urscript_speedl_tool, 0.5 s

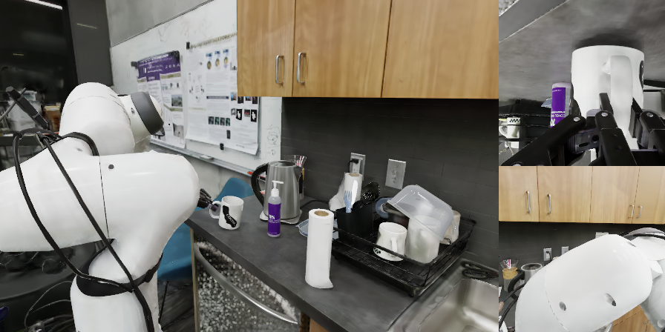R -139 437 1077, 82 57 -5, 5 0 100, 18. Camera 517, 0 24 97, 100 0 0

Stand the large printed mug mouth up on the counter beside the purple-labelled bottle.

speedl(in_tool([0.019, -0.003, 0.004, -0.02, -0.13, -0.02]), a=5)
rq_move(255)
